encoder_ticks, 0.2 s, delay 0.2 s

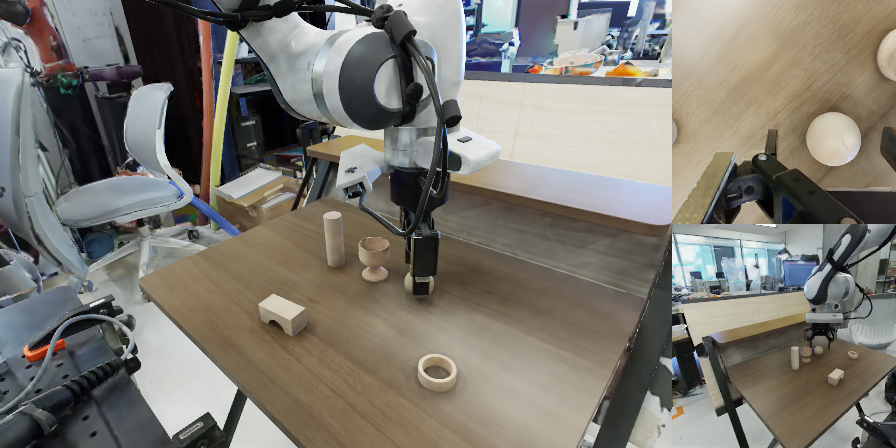R joints -5 52 -3 -87 2 139 36, 689 -85 38, -2 0 -100, 70 71 -2, 76. Camera 309 -370 355, 58 69 -44, 74 -67 -7
1993,2645,2016,1056,2074,3631,2460,76

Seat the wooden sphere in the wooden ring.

1991,2666,2019,1066,2076,3657,2458,76
